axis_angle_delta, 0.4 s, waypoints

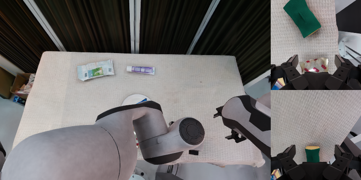R 327 -381 139, -7 16 -98, -91 -41 0, 85. L 262 -164 93, 0 1 -100, -99 14 0, 80. Camera 197 -30 846, 37 3 -93, 5 -100 -1

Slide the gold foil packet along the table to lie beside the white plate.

right position: 0.0 0.0 0.0; rotation: 0.33 0.83 -0.45 0.1; gripper: 8.5
left position: 0.3 0.2 -4.9; rotation: -0.19 0.16 0.97 2.0; gripper: 4.6
